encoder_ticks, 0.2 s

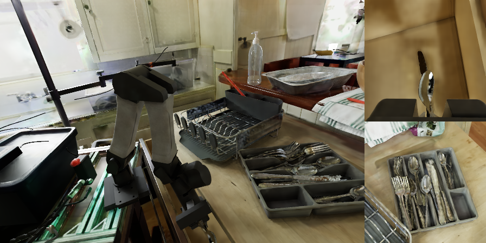R joints -40 116 21 34 14 56, 208 -185 -119, 21 -50 -84, -95 10 -30, 6. Camera 51 -532 444, 30 85 -43, 92 -38 -11
1589,3362,2289,2438,2209,2689,6

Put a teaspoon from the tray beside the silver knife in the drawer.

1597,3433,2292,2530,2186,2721,0
